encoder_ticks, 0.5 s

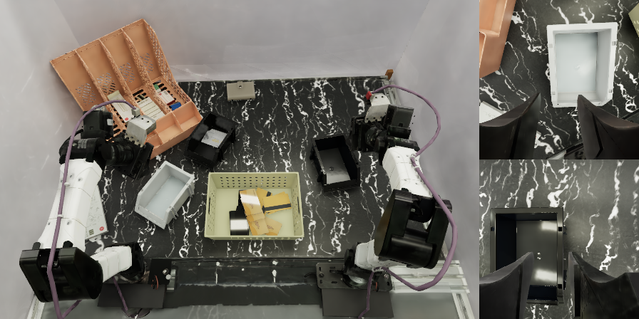R joints -14 82 53 -15 -23 -13, 375 -336 141, 74 22 -63, 20 -97 -10, 41. L joints 5 66 62 -58 19 31, 250 285 188, 49 -29 -82, -51 -86 0, 41. Camera -196 -34 984, 51 5 -86, 3 -100 -4
1889,2978,2657,1873,1792,1904,41,2100,2795,2753,1388,2263,2406,41

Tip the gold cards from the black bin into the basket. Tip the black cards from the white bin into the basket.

1952,2978,2870,1500,1917,1858,41,2100,2795,2753,1388,2263,2406,41
